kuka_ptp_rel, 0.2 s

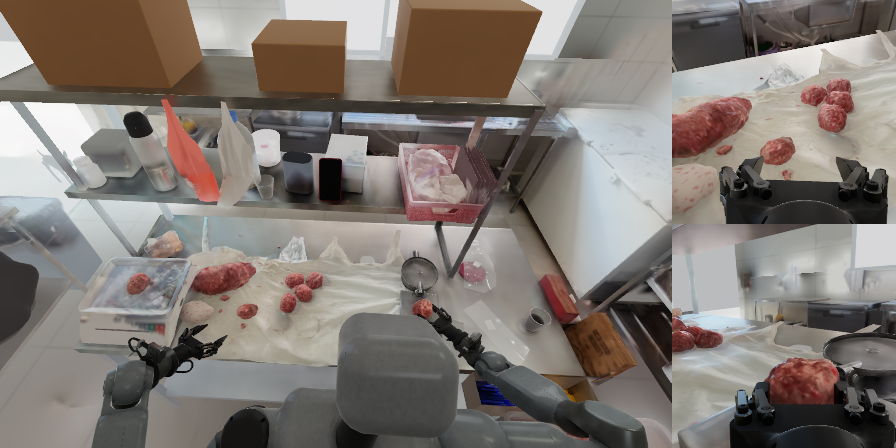R joints 1 1 -78 102 74 35 -18, 492 -283 69, 76 63 -16, 64 -77 -1, 62. L joints 133 -48 -113 -123 -53 34 49, 302 439 192, 76 -33 -56, -40 -92 -1, 83. Camera -116 35 1145, 70 2 -72, 5 -100 1

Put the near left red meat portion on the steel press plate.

R: PTP_REL {A1 -0.26, A2 0.38, A3 -0.24, A4 -0.37, A5 -0.08, A6 0.47, A7 0.16}
R: GRIP(49.9)
L: GRIP(83.8)
